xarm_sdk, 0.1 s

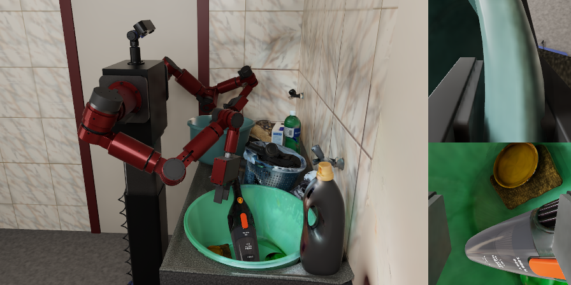R 401 -398 185, -15 -23 -96, 30 92 -26, 46. L 353 361 247, -54 -56 -62, -47 82 -34, 14. Camera 490 -1494 791, -10 93 -34, 99 10 0
right.set_servo_cartesian([401.1, -397.9, 184.7, -164.7, -4.1, 160.7])
right.set_gripper_position(497)
left.set_servo_cartesian([353.4, 360.9, 247.3, -151.7, -45.0, -171.1])
left.set_gripper_position(149)

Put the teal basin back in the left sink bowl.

right.set_servo_cartesian([415.0, -383.3, 193.9, -169.5, -6.5, 147.6])
right.set_gripper_position(576)
left.set_servo_cartesian([353.5, 360.7, 247.6, -151.7, -45.0, -171.2])
left.set_gripper_position(0)
